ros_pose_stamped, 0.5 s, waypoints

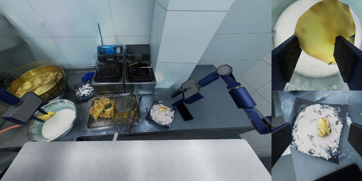R 475 -267 173, -1 54 -84, 96 -24 -16, 76. L 379 603 133, 0 0 -100, 100 -3 0, 40. Base. Head 0 50. Camera 118 1 713, 64 -1 -77, -1 -100 0
right_pose: {position: {x: 0.4748, y: -0.2673, z: 0.1734}, orientation: {x: -0.770, y: -0.573, z: -0.165, w: 0.229}}
right_gripper: {position: 0.0756}
left_pose: {position: {x: 0.3785, y: 0.6028, z: 0.1331}, orientation: {x: 0.717, y: 0.697, z: -0.002, w: 0.000}}
left_gripper: {position: 0.0395}
base: {forward: 0.0000, left: 0.0000, turn_left: 0.000}
head: {pan: 0.000, tilt: 0.870}

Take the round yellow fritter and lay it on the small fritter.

right_pose: {position: {x: 0.4436, y: -0.1850, z: 0.2141}, orientation: {x: -0.683, y: -0.593, z: -0.299, w: 0.303}}
right_gripper: {position: 0.0761}
left_pose: {position: {x: 0.3789, y: 0.5560, z: 0.2158}, orientation: {x: 0.711, y: 0.703, z: 0.000, w: 0.003}}
left_gripper: {position: 0.0379}
head: {pan: 0.000, tilt: 0.868}
